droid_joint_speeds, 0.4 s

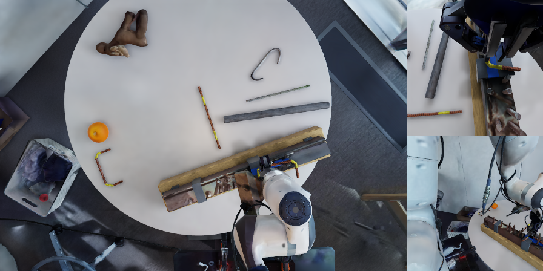R joints 0 15 5 -132 -3 146 81, 521 45 162, -2 0 -100, -97 -25 2, 21. Camera 757 231 1100, -13 1 -99, 1 -100 -1

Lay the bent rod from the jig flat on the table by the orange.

[0.00, 0.03, 0.00, 0.00, 0.00, 0.02, 0.00, 0.76]
